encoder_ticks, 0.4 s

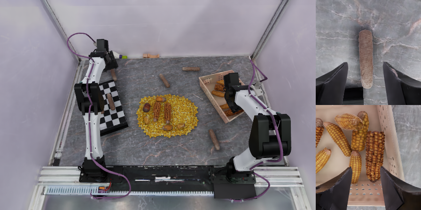R joints 3 91 59 -38 35 70, 334 -357 92, 31 -55 -77, -93 -33 -13, 44. L joints 1 149 137 -42 -7 -17, 615 331 61, 58 14 -80, 34 -94 8, 51. Camera -153 0 959, 49 4 -87, 1 -100 -4
2078,3083,2719,1611,2447,2844,44,2064,3741,3611,1567,1964,1849,51

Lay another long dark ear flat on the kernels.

2075,3161,2713,1618,2437,2863,45,2064,3741,3611,1567,1964,1849,51
